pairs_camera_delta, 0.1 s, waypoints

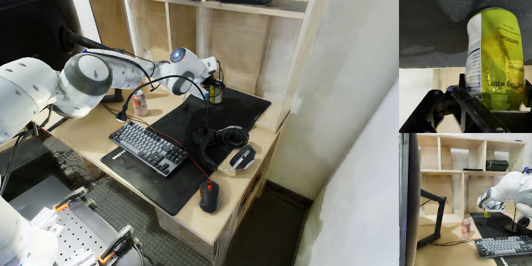R 96 -239 1072, 52 17 84, -71 -45 54, 64. Camera 628, 0 -76 -65

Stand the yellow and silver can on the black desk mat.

position x=-3 y=+1 z=+1 rotation rx=+0.1 ry=+0.1 rz=+0.2
